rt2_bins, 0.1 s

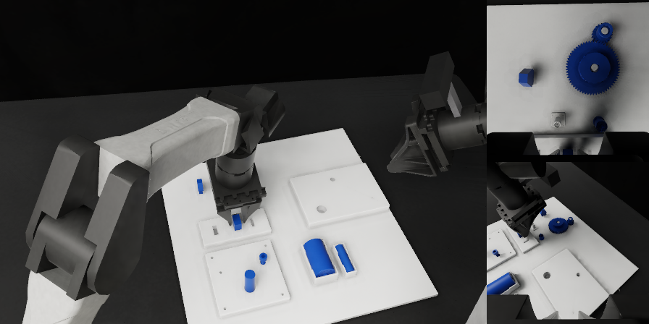R 360 -300 132, 41 71 -57, 87 -50 0, 24. L 358 -44 28, 27 3 -96, 12 -99 0, 21. Camera -126 4 706, 67 -8 -74, -13 -99 0

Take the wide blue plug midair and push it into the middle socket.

0 128 128 128 128 128 128 174 128 128 128 128 128 128 184
